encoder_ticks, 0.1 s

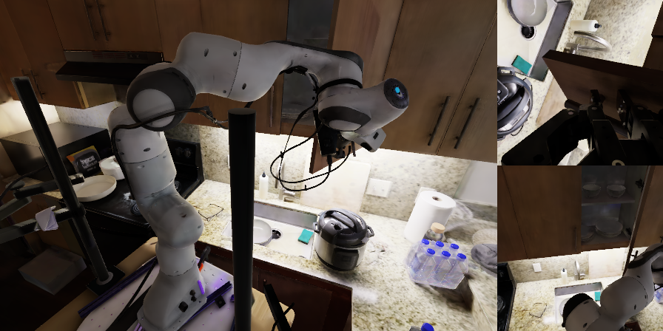R joints -18 -7 -35 -114 46 101 -12, 451 -310 852, 58 46 -67, 52 43 74, 22. Camera -332 -444 1182, 77 43 -48, 49 -87 0
1847,1964,1647,753,2568,3200,1908,22

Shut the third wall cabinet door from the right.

1858,1871,1714,656,2540,3304,2000,22
